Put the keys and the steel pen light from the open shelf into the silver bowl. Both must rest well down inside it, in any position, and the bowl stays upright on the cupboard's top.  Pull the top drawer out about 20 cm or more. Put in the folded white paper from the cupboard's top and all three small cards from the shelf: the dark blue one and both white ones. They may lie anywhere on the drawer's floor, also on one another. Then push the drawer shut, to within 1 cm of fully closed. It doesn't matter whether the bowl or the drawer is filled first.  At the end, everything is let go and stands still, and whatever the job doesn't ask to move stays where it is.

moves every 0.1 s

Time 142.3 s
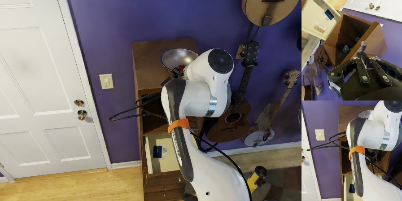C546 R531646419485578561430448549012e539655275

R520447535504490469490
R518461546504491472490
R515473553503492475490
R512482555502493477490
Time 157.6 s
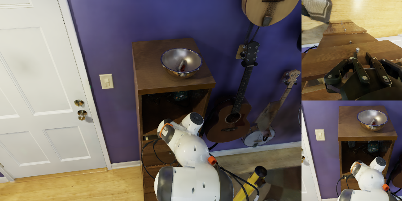C546 R535774434478595524403480490030e531654318

R506498526
R505498522
R504498521
R503497520
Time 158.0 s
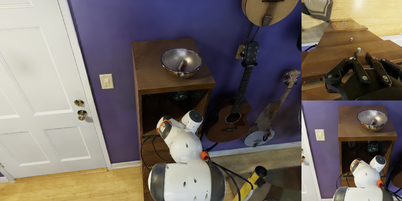C546 R536774437479595525402481490030e527654321

R502497520
R502497520
R502498517
R502498515
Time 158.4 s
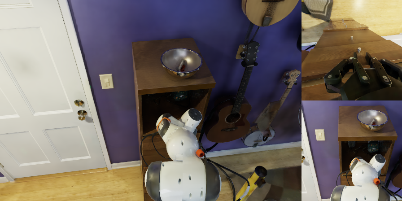C546 R536774440479595524402481490030e525655323

R503498512
R503498511
R502498510
R502498510
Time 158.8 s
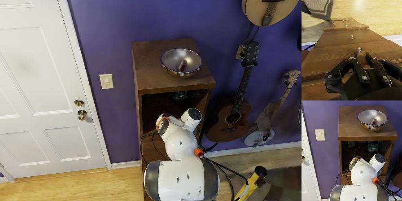C546 R536774440479595525402481490030e524655324

R502498509
R502498507
R502499505
R502498505
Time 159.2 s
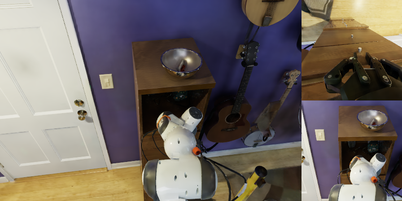C546 R536774441478595524403481488030e523656325

R501498504
R501498504
R501498504
R502494498501501500540
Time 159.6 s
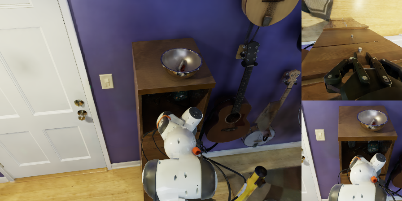C546 R536774441478595524403481488032e523656325

R503491491501501500540
R504484478501501500540
R504478466501501500540
R501481465501501502536
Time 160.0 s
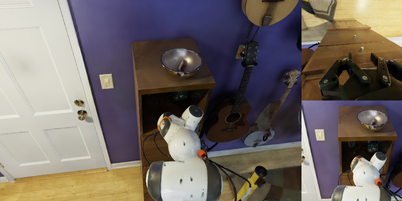C546 R539771440482596523402485488063e527655322

R495483460502500504528
R494486460502500505519
R494489461502500504511
R492490465502500504500
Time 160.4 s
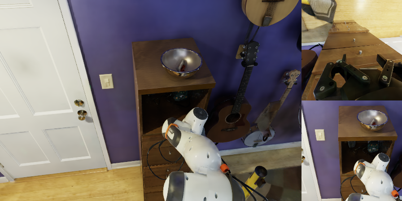C546 R541766432481595524402483488086e538653311

R491492469502500503500
R490496475
R490498477
R491500479
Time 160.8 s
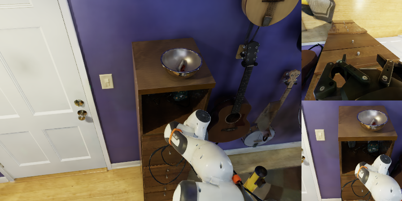C546 R541763428479595525402482488086e544653304

R492500479
R493500478
R493500478
R493500479
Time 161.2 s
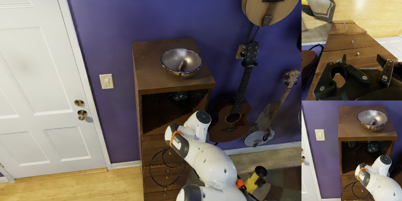C546 R541762426479594526402482488086e545653301

R493501481
R492502483
R492504484
R492505485
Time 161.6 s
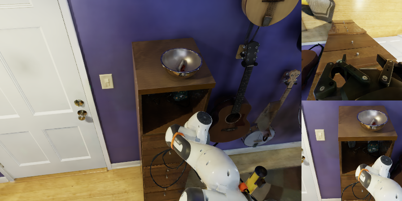C546 R541761425479594526402482488086e546653299

R492505485
R493505485
R493503487
R495501491
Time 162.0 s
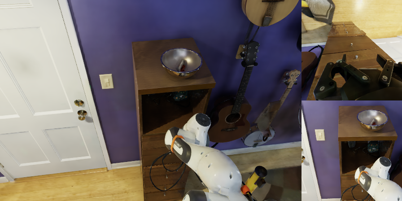C546 R539762422479595525402481488086e548653297

R497500496
hold
R501500502
R502501503
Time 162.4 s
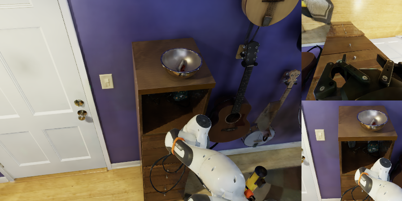C546 R538762421478594525403480488086e549654295

R503501503
R503501503
R503501503
R503501503
R503501503
R502501503
R502501502
R502501502
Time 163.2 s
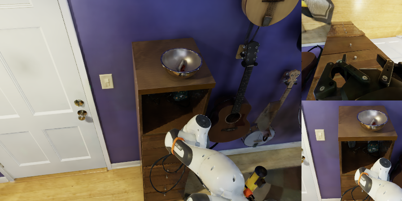C546 R539762421478594525403481488086e549654296

hold
hold
hold
hold
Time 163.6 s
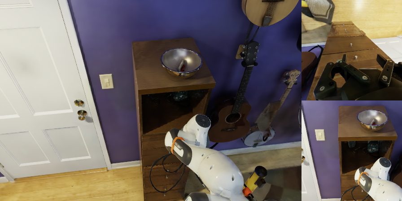C546 R539762422479594525402481488086e548654297

hold
hold
hold
hold
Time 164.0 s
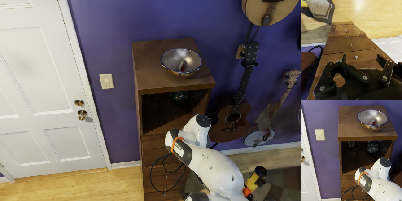C546 R539762422479594525402481488086e548654297

R498499500
R498499500
R498499500
R498499500
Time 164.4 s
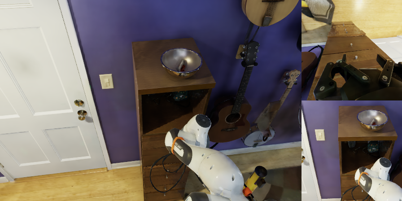C546 R539762422479594525402481488086e548654297

hold
R498499500
R498499500
hold
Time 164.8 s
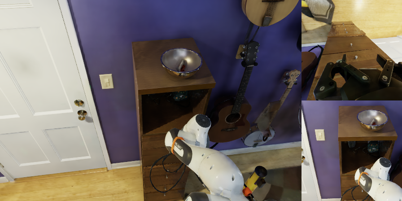C546 R539762422479594525402481488086e548654297

done
